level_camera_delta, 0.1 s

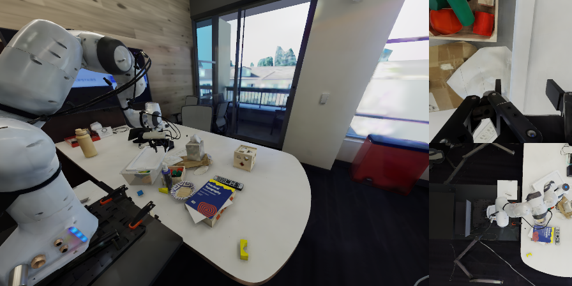R -392 487 879, -2 100 3, -100 -1 -8, 60. Camera 655, 0 44 90, 100 1 0

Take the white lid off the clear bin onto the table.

R498518513497503498499
